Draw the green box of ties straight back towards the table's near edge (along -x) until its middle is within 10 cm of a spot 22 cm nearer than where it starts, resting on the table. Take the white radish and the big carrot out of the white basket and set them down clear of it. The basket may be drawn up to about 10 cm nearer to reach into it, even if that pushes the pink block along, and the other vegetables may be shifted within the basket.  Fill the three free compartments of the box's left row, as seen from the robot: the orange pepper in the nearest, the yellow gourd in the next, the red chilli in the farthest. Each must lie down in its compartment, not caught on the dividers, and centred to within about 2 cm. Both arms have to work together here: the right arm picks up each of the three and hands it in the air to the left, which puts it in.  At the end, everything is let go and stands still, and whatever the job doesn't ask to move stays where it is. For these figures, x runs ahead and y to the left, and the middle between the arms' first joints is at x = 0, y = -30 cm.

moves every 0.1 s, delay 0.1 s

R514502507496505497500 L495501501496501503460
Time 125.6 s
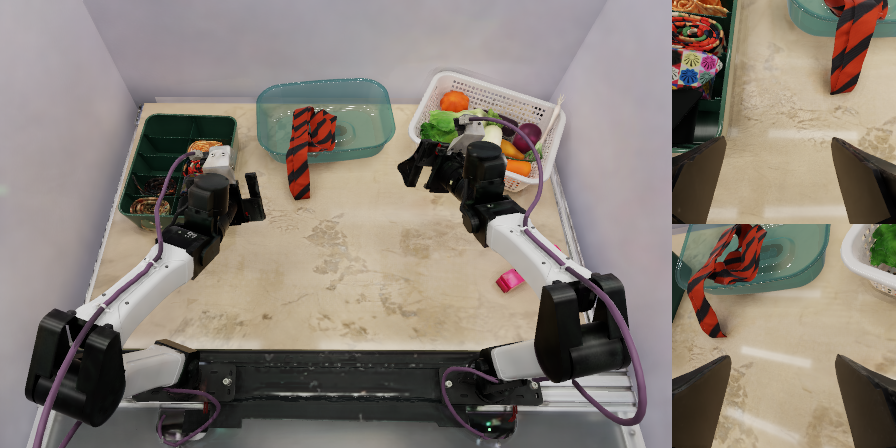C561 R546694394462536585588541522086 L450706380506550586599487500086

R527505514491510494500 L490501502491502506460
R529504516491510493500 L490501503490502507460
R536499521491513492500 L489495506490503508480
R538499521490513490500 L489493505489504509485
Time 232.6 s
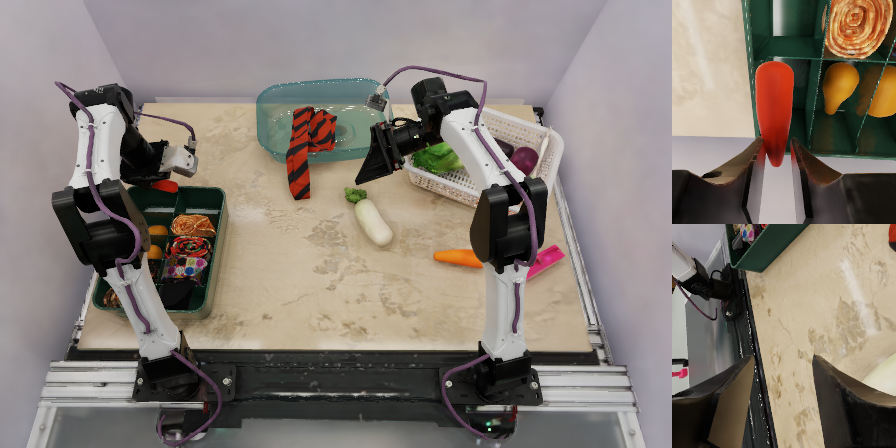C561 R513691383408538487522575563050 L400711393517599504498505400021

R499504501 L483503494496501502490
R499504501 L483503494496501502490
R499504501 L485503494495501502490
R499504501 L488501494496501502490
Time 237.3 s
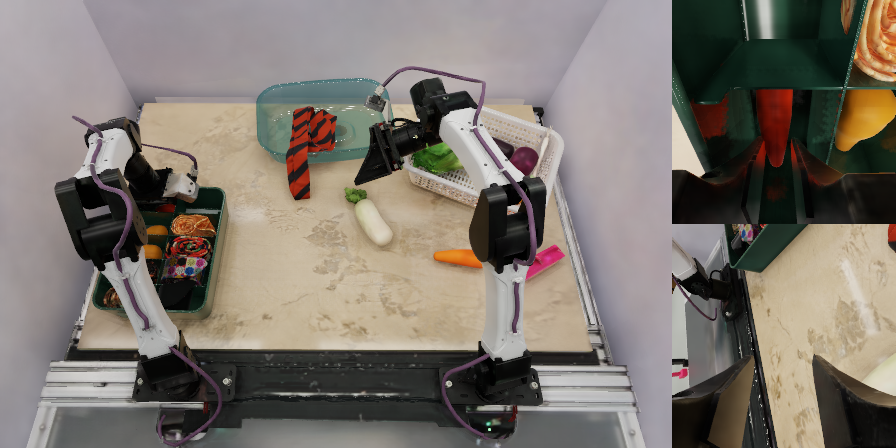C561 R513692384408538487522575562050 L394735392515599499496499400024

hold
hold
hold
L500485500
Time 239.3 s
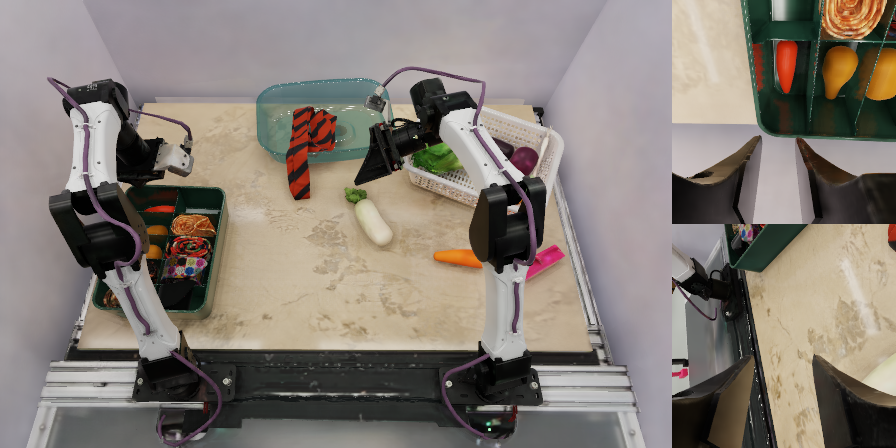C561 R513692384408538487522575562050 L398705393513599507496508400028

L501498500
L501504501
L500506500
L499505500
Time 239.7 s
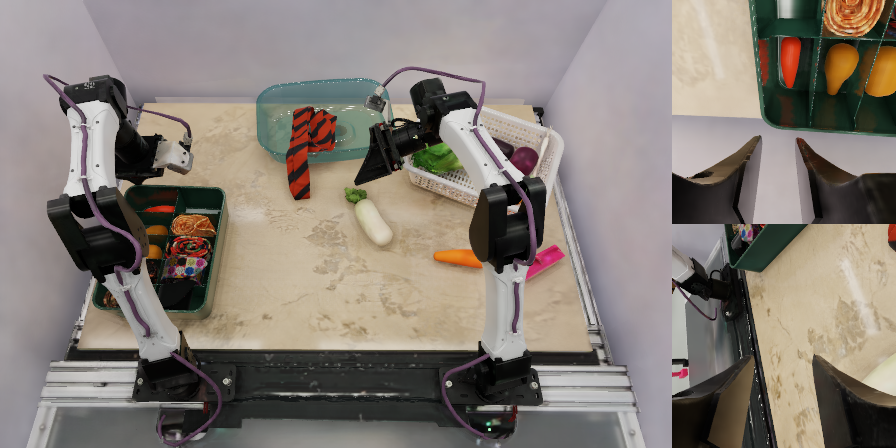C561 R513692384408538487522575562050 L399703393512599509496509401028

L499505501
L499503502
L499503502
L499503502
L499503502
L499503501
L499503501
L500503500
L500503500
L500503500
L500503500
L500503500
L500503500
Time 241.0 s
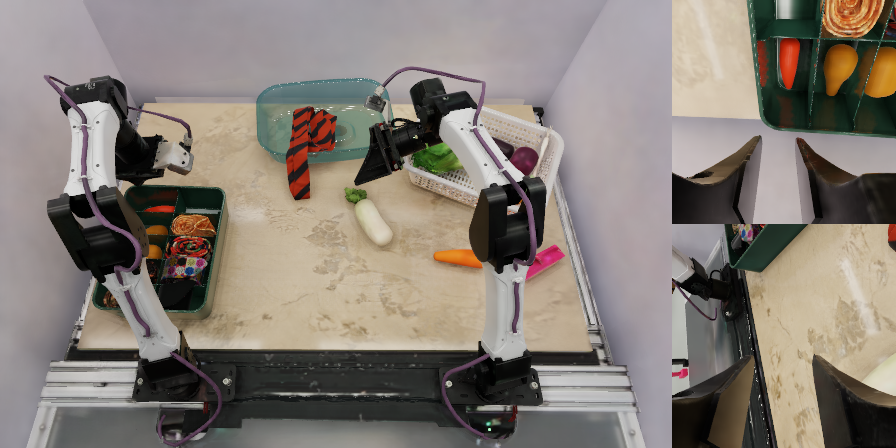C561 R513692384408538487522575562050 L399704393512599508496509400028

hold
hold
hold
hold
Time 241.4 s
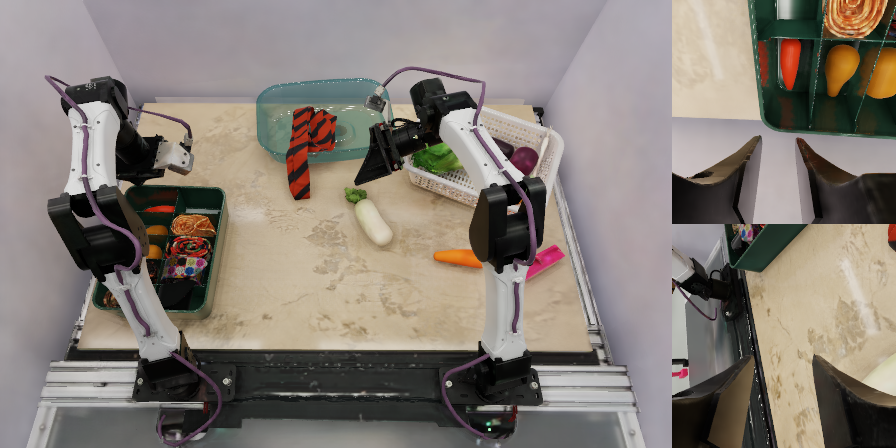C561 R513692384408538487522575562050 L399705393512599508496509400028

done
